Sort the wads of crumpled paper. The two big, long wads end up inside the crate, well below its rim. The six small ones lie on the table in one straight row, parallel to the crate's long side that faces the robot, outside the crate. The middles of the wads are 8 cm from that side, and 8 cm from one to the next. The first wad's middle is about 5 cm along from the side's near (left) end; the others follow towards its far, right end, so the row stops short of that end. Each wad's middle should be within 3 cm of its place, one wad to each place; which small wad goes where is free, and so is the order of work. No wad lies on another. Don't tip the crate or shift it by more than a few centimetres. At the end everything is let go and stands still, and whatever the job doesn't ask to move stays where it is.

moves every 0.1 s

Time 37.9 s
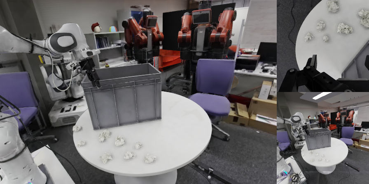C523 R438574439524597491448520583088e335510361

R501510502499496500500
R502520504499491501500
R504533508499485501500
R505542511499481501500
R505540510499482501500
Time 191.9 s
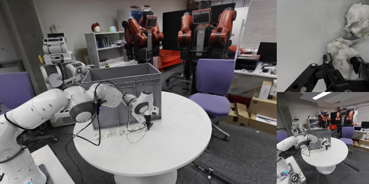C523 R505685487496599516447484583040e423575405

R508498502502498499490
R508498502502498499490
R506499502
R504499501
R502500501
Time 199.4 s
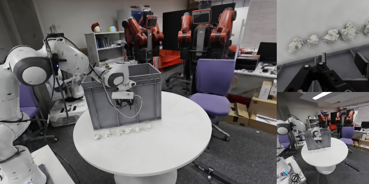C523 R469631474498600509400497508057e395523386

hold
hold
hold
hold
hold
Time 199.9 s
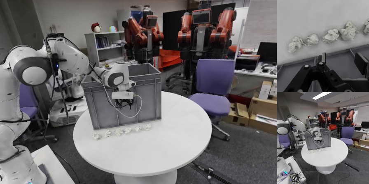C523 R469631474498600509400497508057e395523386

hold
hold
hold
hold
hold
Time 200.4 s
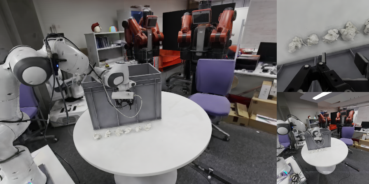C523 R469631474498600509400497508057e395523386

done
